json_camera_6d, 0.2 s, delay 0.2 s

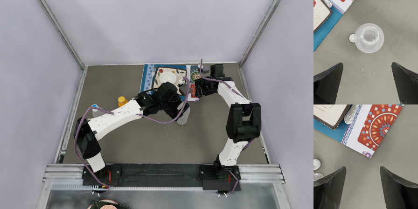R 262 -69 1025, -27 -3 96, 93 -27 25, 60. L 96 17 858, 63 -2 78, 56 70 -43, 86. Camera 964, -4 -50 -87
{"right": {"position": [0.262, -0.069, 1.025], "rotation": [-0.252, -0.963, -0.096, 0.929, -0.268, 0.254], "gripper": 0.060}, "left": {"position": [0.096, 0.017, 0.858], "rotation": [0.535, -0.712, -0.455, 0.564, 0.702, -0.435], "gripper": 0.086}}

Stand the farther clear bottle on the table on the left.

{"right": {"position": [0.260, -0.073, 1.028], "rotation": [-0.251, -0.961, -0.119, 0.925, -0.274, 0.262], "gripper": 0.061}, "left": {"position": [0.109, 0.015, 0.870], "rotation": [0.531, -0.709, -0.464, 0.565, 0.704, -0.431], "gripper": 0.086}}
